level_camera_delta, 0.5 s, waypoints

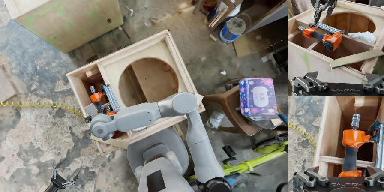R -278 948 -46, -34 93 17, 83 21 52, 101. L -390 908 -339, 48 60 64, 80 0 -60, 101. Camera 1807, 0 100 5, 100 0 0

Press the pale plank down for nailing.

R514464487481505487501 L500500500500500500499
